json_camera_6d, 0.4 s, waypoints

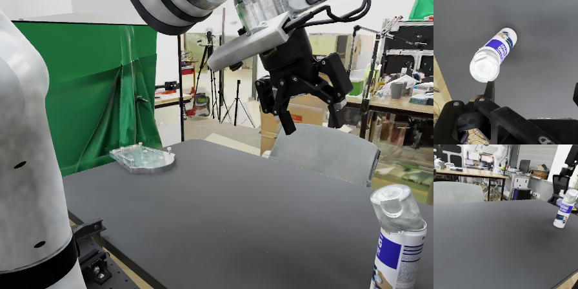R 154 -21 514, 40 89 21, -60 9 79, 88. Camera 436, 0 -95 -31
{"arm": {"position": [0.154, -0.021, 0.514], "rotation": [-0.690, 0.445, -0.571, -0.600, 0.089, 0.795], "gripper": 0.088}}

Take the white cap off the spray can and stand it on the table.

{"arm": {"position": [0.209, 0.006, 0.496], "rotation": [-0.685, 0.441, -0.580, -0.599, 0.114, 0.793], "gripper": 0.088}}
